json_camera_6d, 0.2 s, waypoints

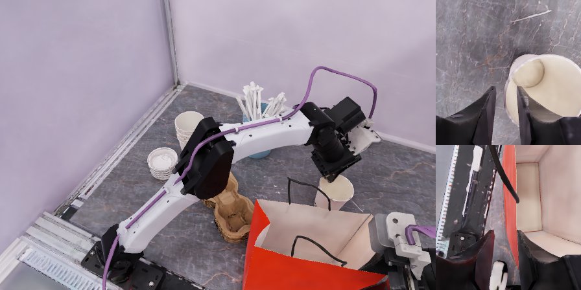R 232 214 444, -74 29 61, 22 -75 63, 27. L 305 80 769, 57 48 67, 22 70 -68, 24. Camera 733, 0 -67 -74
{"right": {"position": [0.232, 0.214, 0.444], "rotation": [-0.634, -0.599, -0.489, 0.221, -0.747, 0.627], "gripper": 0.027}, "left": {"position": [0.305, 0.080, 0.769], "rotation": [0.794, -0.536, -0.288, 0.224, 0.697, -0.682], "gripper": 0.024}}

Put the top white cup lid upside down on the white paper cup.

{"right": {"position": [0.243, 0.190, 0.425], "rotation": [-0.601, -0.668, -0.440, 0.367, -0.719, 0.590], "gripper": 0.028}, "left": {"position": [0.290, 0.052, 0.746], "rotation": [0.778, -0.553, -0.299, 0.248, 0.707, -0.662], "gripper": 0.024}}
